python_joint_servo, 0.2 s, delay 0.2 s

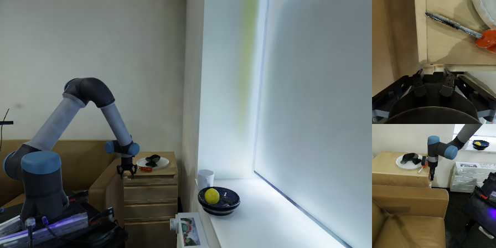R joints -171 -51 112 -151 -90 -36, 528 216 -16, -1 0 -100, 70 -72 -1, 56. Camera -216 -844 527, 80 59 -13, 60 -80 1
arm.servo_j([-2.992, -0.890, 1.958, -2.632, -1.568, -0.621])
arm.gripper.move(0.056)

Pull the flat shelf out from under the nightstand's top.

arm.servo_j([-3.016, -0.916, 2.011, -2.667, -1.573, -0.641])
